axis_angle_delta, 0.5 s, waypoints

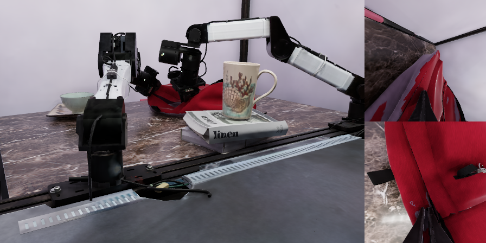R 385 -5 52, 43 -12 -90, 1 -99 13, 9. L 580 -12 84, 33 -87 -35, -21 -44 88, 0. Camera -552 563 269, 83 -49 -25, -51 -86 -1

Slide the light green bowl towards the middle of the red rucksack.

right position: 0.3 -0.1 -0.2; rotation: -0.70 -0.71 0.09 1.5; gripper: 0.0
left position: 0.0 0.0 -0.4; rotation: 0.75 0.28 0.60 0.6
